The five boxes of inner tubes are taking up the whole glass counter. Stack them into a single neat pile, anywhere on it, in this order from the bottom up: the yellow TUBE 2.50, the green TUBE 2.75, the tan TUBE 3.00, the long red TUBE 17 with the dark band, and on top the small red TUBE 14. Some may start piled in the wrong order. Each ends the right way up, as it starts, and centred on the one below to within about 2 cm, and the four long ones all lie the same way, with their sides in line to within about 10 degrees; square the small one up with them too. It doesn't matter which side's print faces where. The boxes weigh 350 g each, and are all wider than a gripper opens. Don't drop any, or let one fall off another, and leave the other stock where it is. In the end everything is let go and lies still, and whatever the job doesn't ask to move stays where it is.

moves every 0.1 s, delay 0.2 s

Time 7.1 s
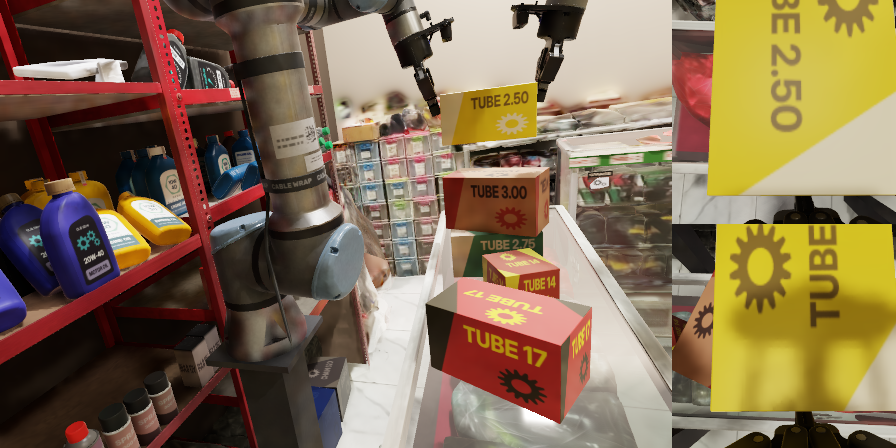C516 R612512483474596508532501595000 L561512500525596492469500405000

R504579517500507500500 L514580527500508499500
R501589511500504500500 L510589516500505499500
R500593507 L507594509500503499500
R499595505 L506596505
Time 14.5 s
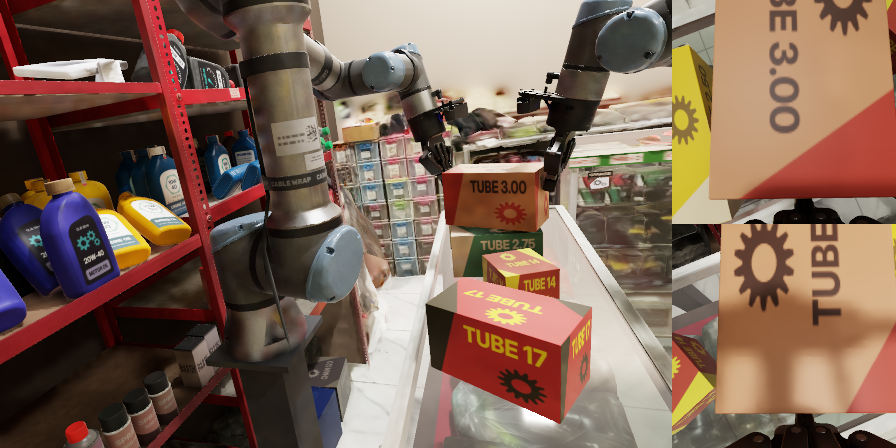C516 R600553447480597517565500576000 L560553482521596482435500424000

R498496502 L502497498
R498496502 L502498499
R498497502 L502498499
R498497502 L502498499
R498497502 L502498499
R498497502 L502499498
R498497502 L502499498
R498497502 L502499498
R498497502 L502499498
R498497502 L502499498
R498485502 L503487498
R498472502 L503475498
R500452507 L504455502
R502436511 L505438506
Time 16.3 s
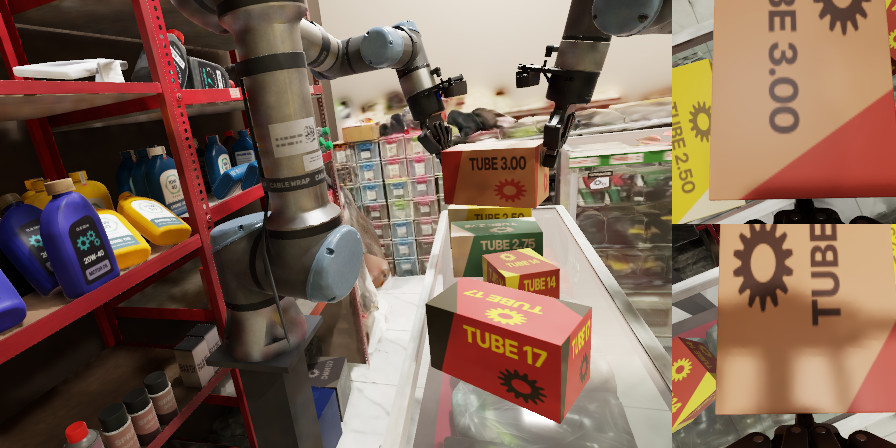C516 R602538451480597517565500576000 L561538485520596483436500424000

R532487585501491501500 L526489569499491499500
R534493588501491501500 L528495572499491500500
R534496590501491501500 L529498573499491499500
R535498591501490501500 L529499574499491500500
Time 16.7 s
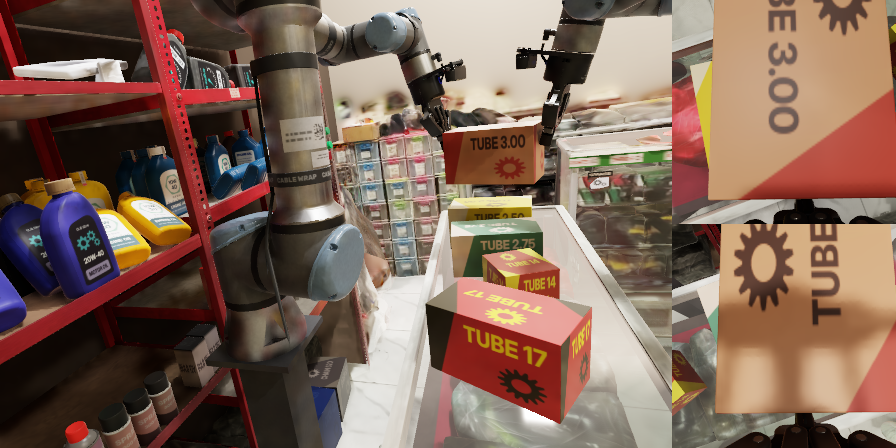C516 R609533470479596516559500580000 L566533501522596484441500419000

R535498591501490501500 L529500574499491499500
R534499591501490501500 L529500574499491499500
R534503590501490501500 L529505573500491499500
R533508589500491501500 L529509572500491499500
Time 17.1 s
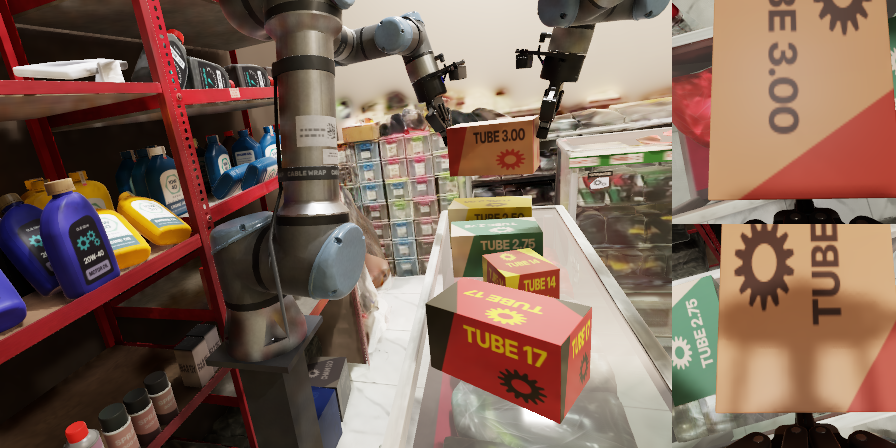C516 R617533491477596514553500585000 L573532519523596486447500415000

R528530574500492501500 L525531559500492499500
R522550559500494501500 L520551547499494500500
R515569543500495501500 L515570534499495500500
R510581531501497501500 L512582524499497500500
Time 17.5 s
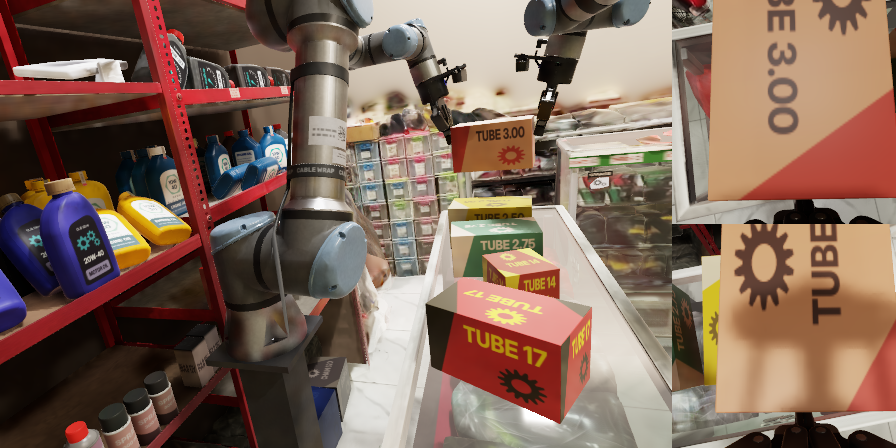C516 R625537511476596512547500588000 L578537535524596487453500412000

R507588523 L509589517
R504592518501498501500 L507593513500498499500
R503585515 L506586510
R502577513 L505579508
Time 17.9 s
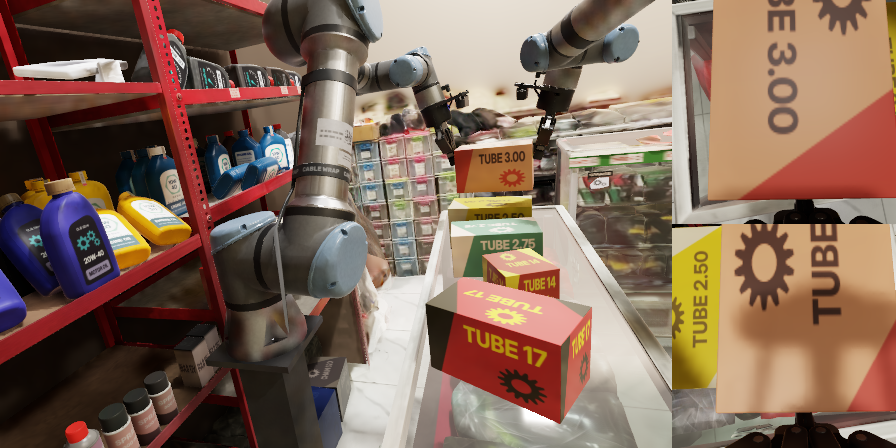C516 R628556518476596512545500589000 L581556541524596488455500410000

R501561509 L505562506
R500547507 L504548504
R499534504 L504535501
R499525503 L503526500
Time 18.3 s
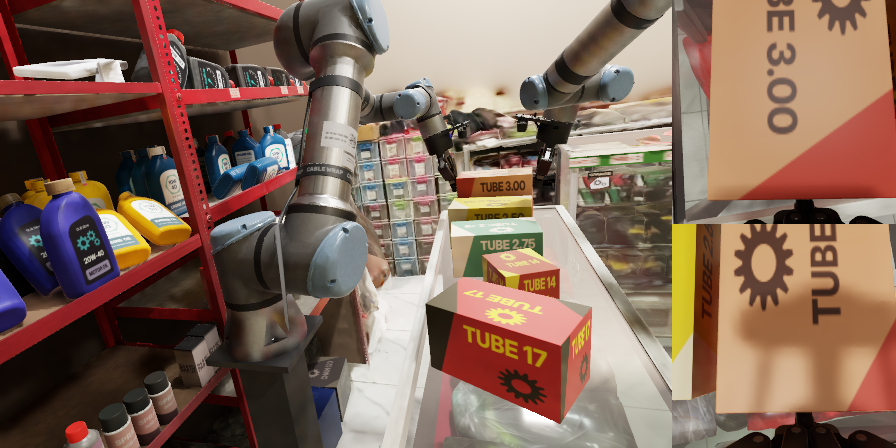C516 R629574521476596512544500590000 L581574544524596489456501410000

R500516501 L501518500
R501510500 L500512500
R505505498 L495507502
R510503495 L490504504
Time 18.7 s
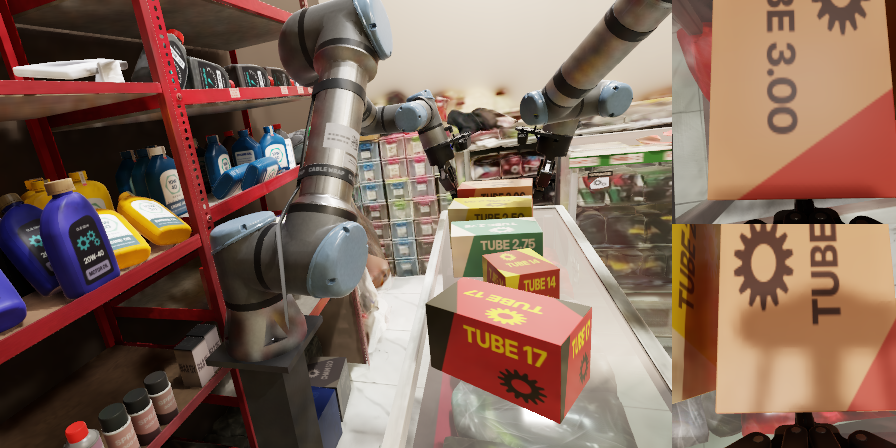C516 R629579521476596512544500590000 L582579544525596489456501410000

R514502493 L486503507
R517501492 L483502509
R514499494 L486500507
R510498496 L490499505
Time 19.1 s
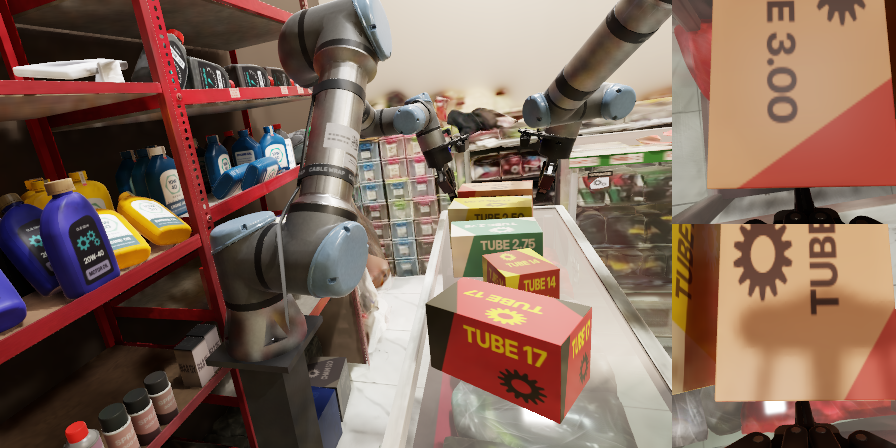C516 R631581520475596512544500590000 L579580545525596488456500410000

R506498498 L494499503
R503499499 L497499501
hold
hold
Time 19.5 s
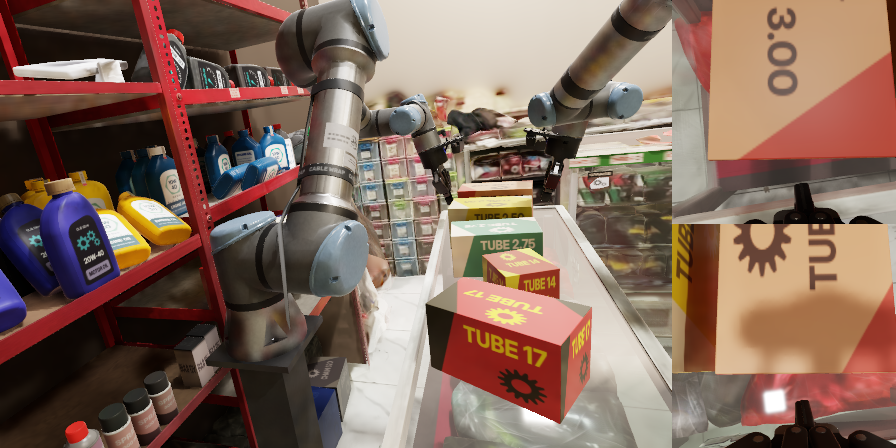C516 R634580519475596512544500590000 L577580546525596488456500410000

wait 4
R498488497500499500500 L499488496500499500500
R496476493 L497477492
R492456483499498500500 L493457481499498501500
R489439475 L489440471
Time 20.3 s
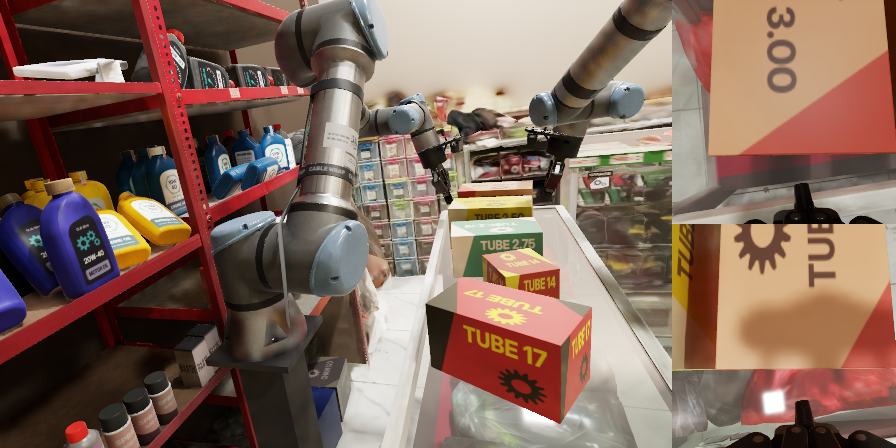C516 R634579519475596512544500590000 L577579546525596488457500410000

R481444456500496500500 L481445449500497500500
R475453440500495500500 L474454429500496500500
R469471425500494500500 L467471413500494500500
R465486416500494500500 L463486402500494500500
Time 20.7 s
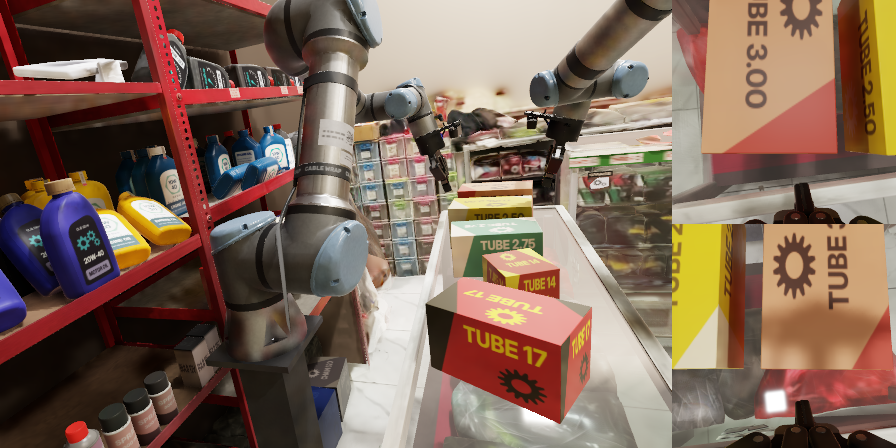C516 R630566512475596512541500591000 L574566537525596488459500409000

R464497411500493500500 L461497396500493500500
R463503409500493500500 L460503393500493500500
R462507408500493499500 L460508392500493500500
R462510407500493499500 L459511392500493500500
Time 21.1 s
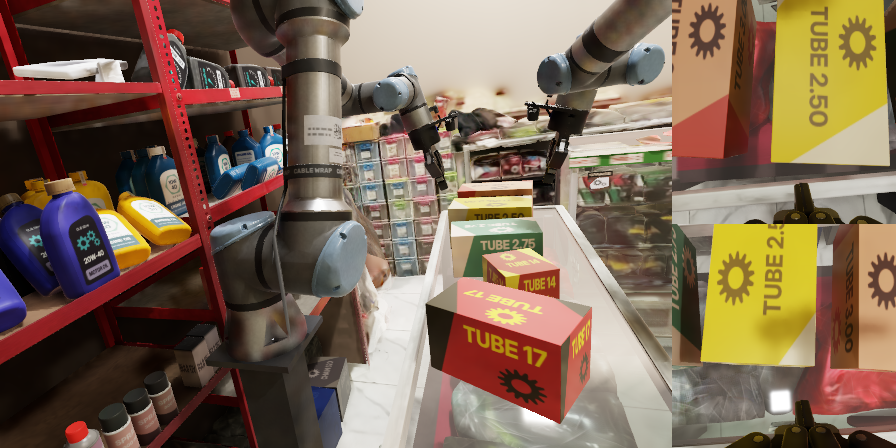C516 R622562492474596510536500593000 L565562514526596489464500407000

R464513412500494499500 L461513398500494500500
R466514418500494500500 L463515404500494500500
R473514432500495500500 L470514421500495500500
R478512445500496500500 L476512436501496500500
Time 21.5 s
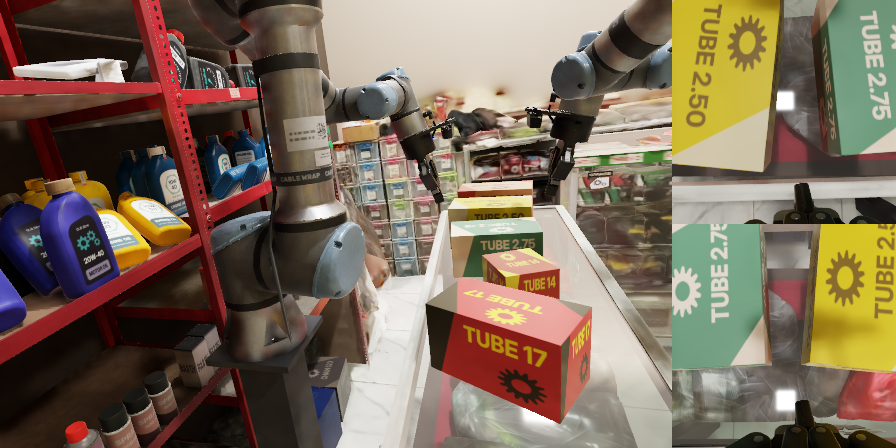C516 R612565470474596509531500595000 L555565489527596491469499405000

R486509463 L484509457
R492506477 L490506473
R496503487 L495504486
R498502494 L497502493
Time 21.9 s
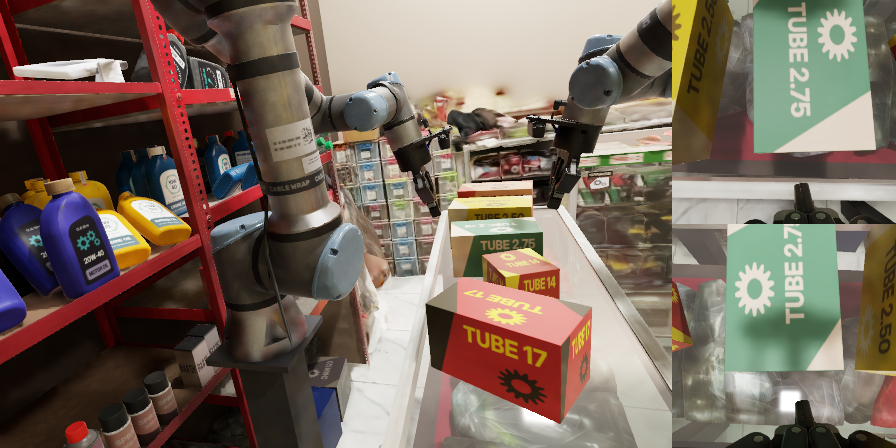C516 R607567458473596508528500596000 L550567474527596492472500404000

R499501498 L499501497
hold
hold
R501499502
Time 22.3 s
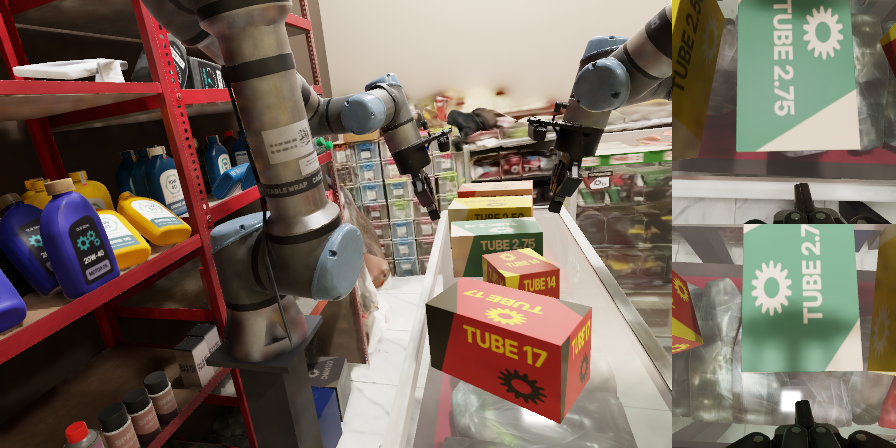C516 R607568455474596508528500596000 L549568472527596492472500404000

R501499502
R501499502
hold
hold
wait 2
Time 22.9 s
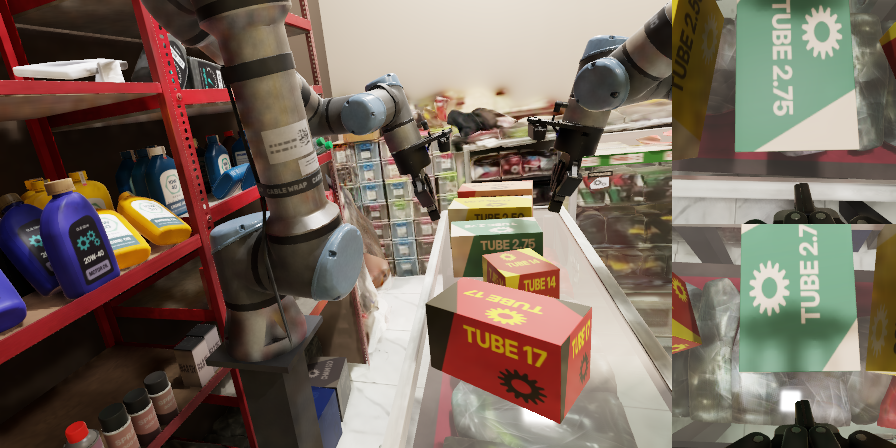C516 R607567456474596508528500596000 L549568472527596493472500404000

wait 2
R499511500 L500510500
R498521500 L501520500
R495534501 L504534499
R492544502 L507544497
R490542502 L509543496
R489538503 L511539495
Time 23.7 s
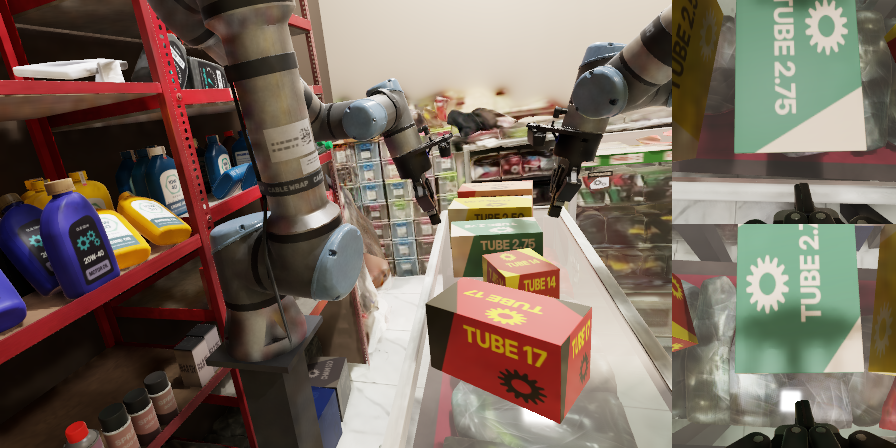C516 R606573456474596508528500596000 L550573473527596493472500404000

R489528503 L511528495
R489519503 L511519495
R491511502 L509511496
R493506502 L507506497
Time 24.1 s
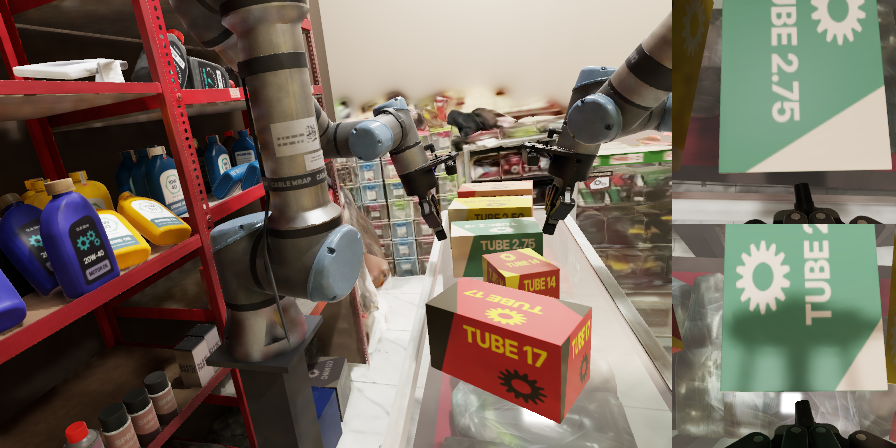C516 R604581457473596508528500596000 L553581472527596493472500404000

R495504501 L505503497
R496502501 L504502498
R497499501 L503499499
R497497501 L503497499
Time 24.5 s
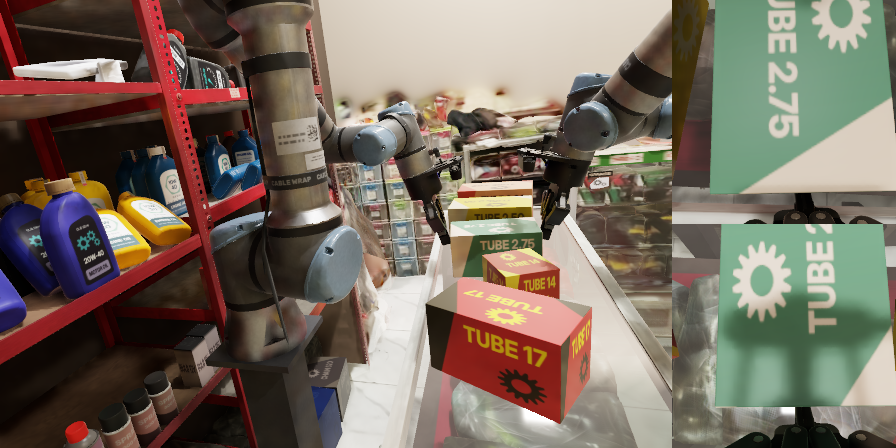C516 R602583457474596508528500596000 L554583471527596493472500404000

R497493501 L502493499
R497489501 L502489499
R497486501 L502487499
R497485502 L502486499
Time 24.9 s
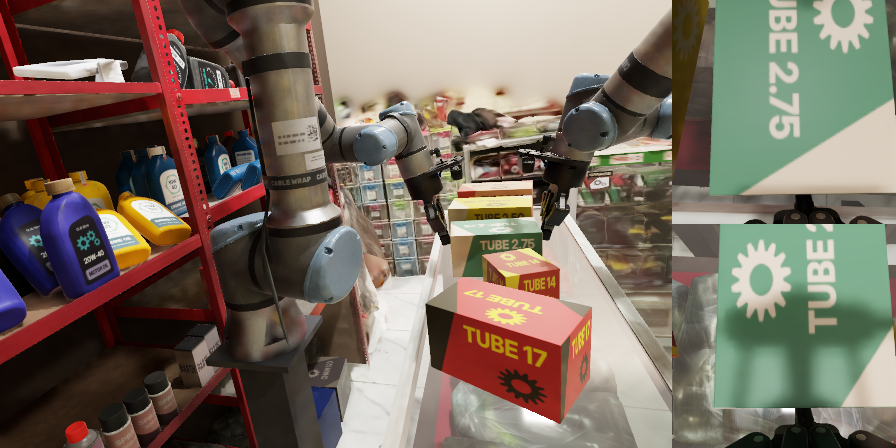C516 R602583457474596507528500596000 L554582471526596492472500404000

R497488502 L502489499
R497491502 L502492499
R497494502 L502494499
R497495501 L502496499
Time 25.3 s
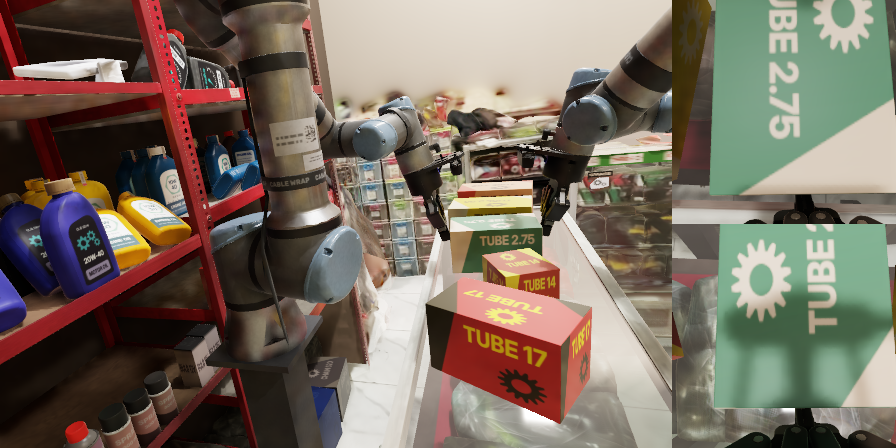C516 R602580457474596507528500596000 L554580471526596492472500404000

R497496501 L502497499
R497497501 L502498499
R497497501 L502498499
R497497502 L502498499
R497497502 L502498499
R497497502 L502498499
R497497502 L502498499
R497497502 L502498499
R497497501 L502498499
R497497501 L503498499
R498486503 L503486501
R498474505 L504475504
R499454509 L505455507500501500500
R500437512501501501500 L506438511
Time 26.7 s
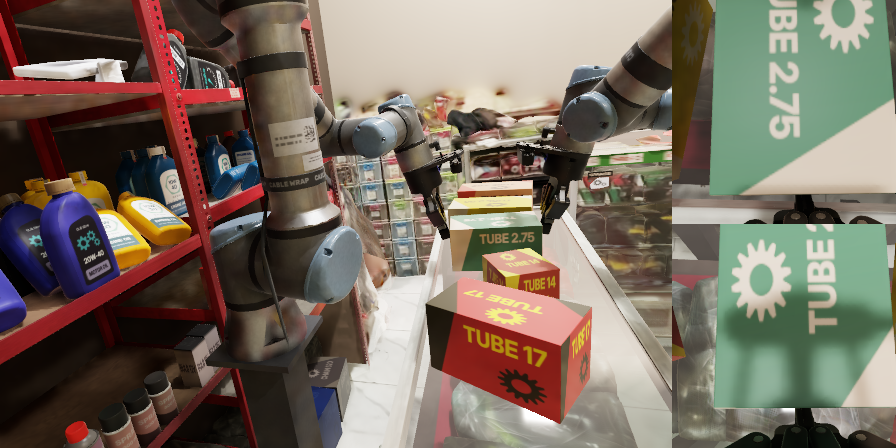C516 R602578457474596507528500596000 L554578471526596492473500404000

R501423514 L507424514500502499500
R502414516501502501500 L508415516
R506420527501503501500 L513421530500504499500
R509429537500505501500 L517430542500505499500
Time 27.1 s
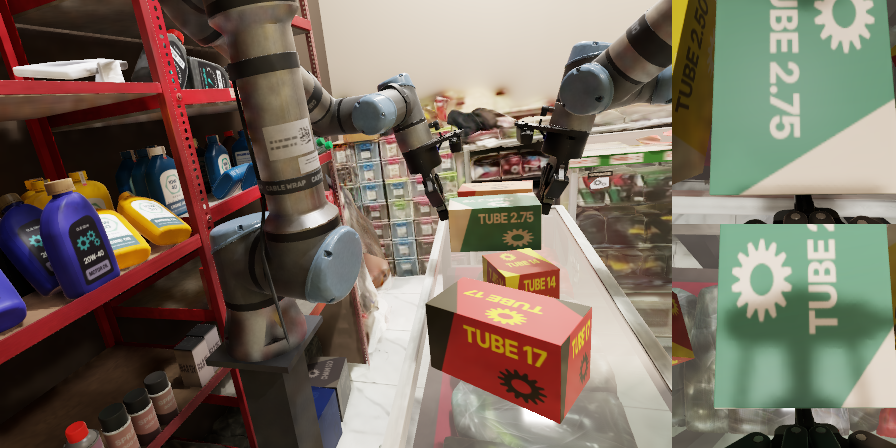C516 R603564460475596507529500596000 L555564474525596492472500404000

R514449551500506501500 L523450559500507499500
R517466561500508501500 L527467571499508499500
R519481567500508501500 L529482579499509499500
R520491571501509501500 L531492583499509499500
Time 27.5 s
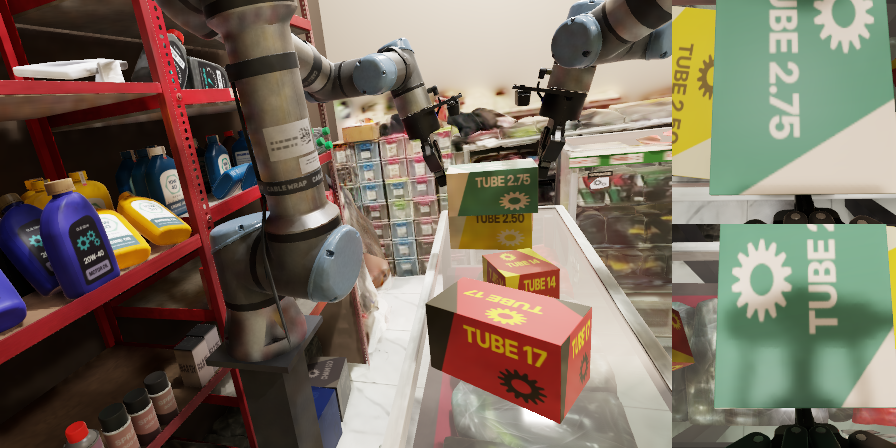C516 R606549469475596508533500594000 L559548486525596491467500405000

R517504563501508501500 L528505573499508499500
R515514555501507501500 L525516563500507499500
R510519540501505501500 L518521544500505499500
R505521527501503501500 L513523529500504499500
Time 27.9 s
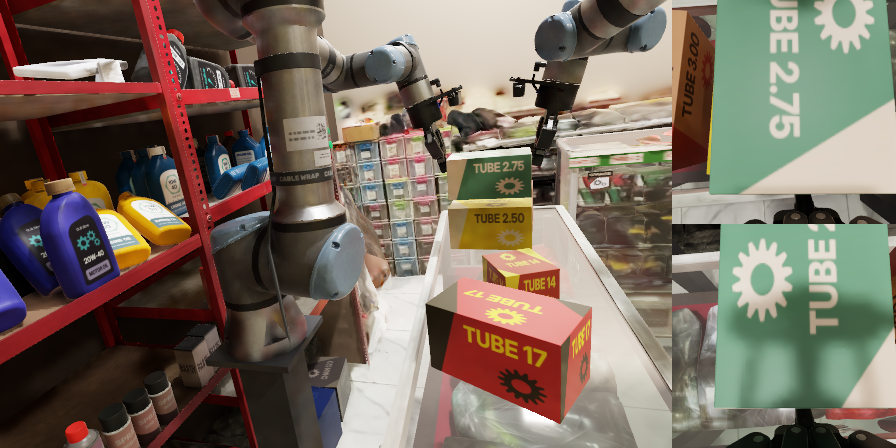C516 R611548485475596510540500592000 L565547505524596489461500408000

R502519516 L508521516
R500517509 L505518508
R500512505 L502513504
R500508502 L501509501
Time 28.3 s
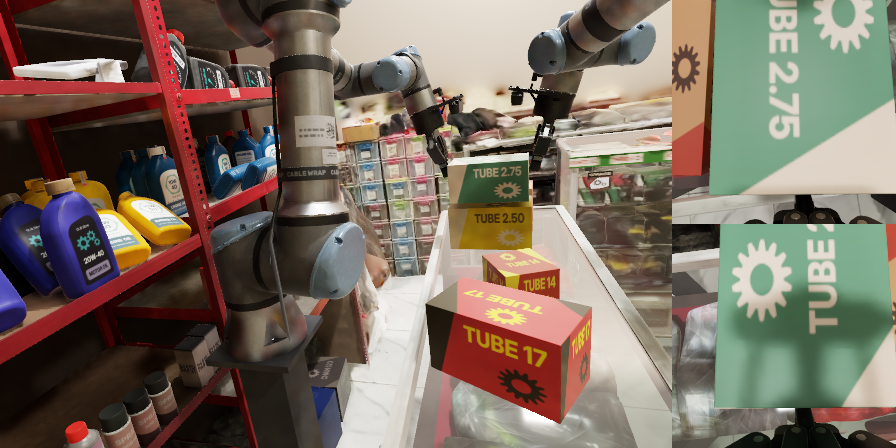C516 R613553491476596511542500591000 L568553512524596489458500409000

R505505498 L495505502
R509502496 L490503504
R514502494 L486502506
R517501492 L483501508
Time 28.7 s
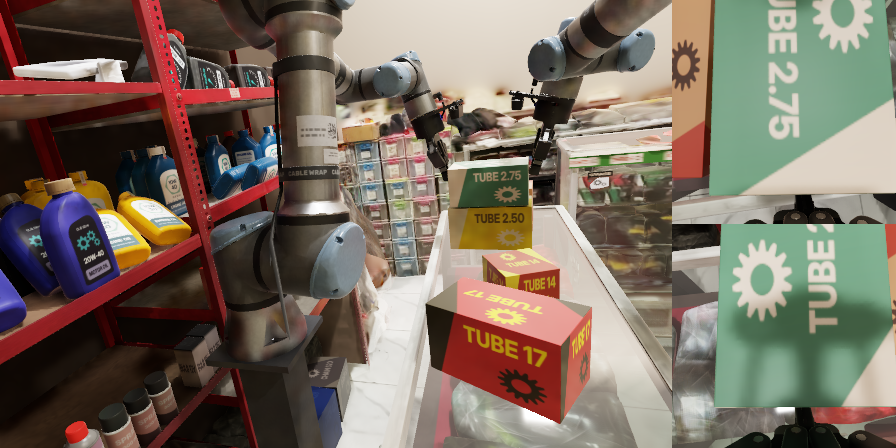C516 R613555491475596511542500591000 L568555512525596488458500409000

R514500494 L486499506
R510499495 L490499504
R506499497 L494499502
R503499498 L497499500
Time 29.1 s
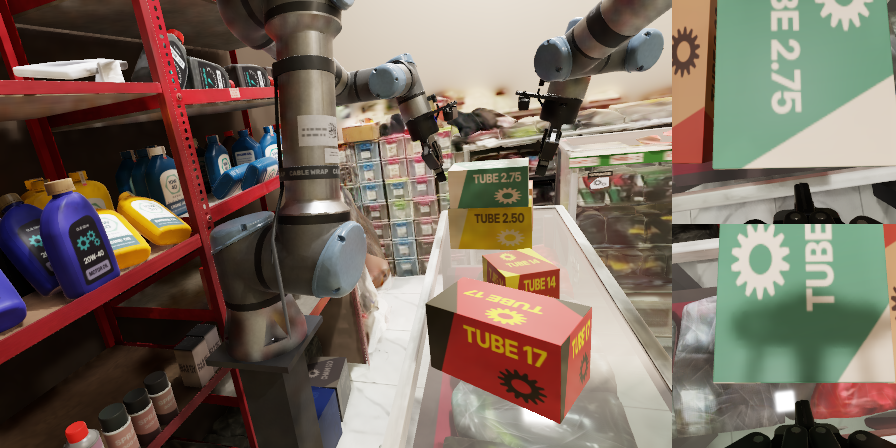C516 R617555490475596511542500591000 L564555514525596488458500409000

L498499500
hold
hold
hold
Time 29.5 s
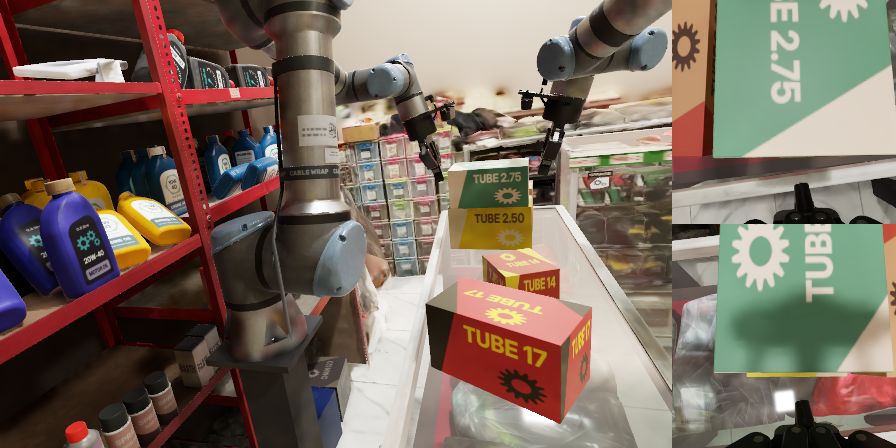C516 R618555489475596512542500591000 L563555515525596488458500409000

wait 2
R502487505 L503488505
R505474510 L505475510
R513458527 L513458528
R521445541 L519446543
R530469558500501500500 L527470562
R537497570 L532498575500501500500
